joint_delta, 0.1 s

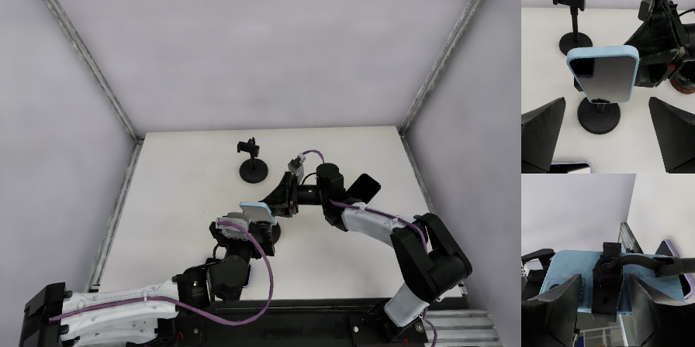R joints 27 99 52 31 -54 71, 292 20 204, 13 98 -15, 9 -17 -98, 49. L joints -75 62 36 15 -61 -18, 219 57 242, 97 -21 -12, -20 -97 14, 90. Camera -81 20 904, 57 2 -82, -1 -100 -2

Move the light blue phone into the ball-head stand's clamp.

R502504498505503501458 L500500500500500500501
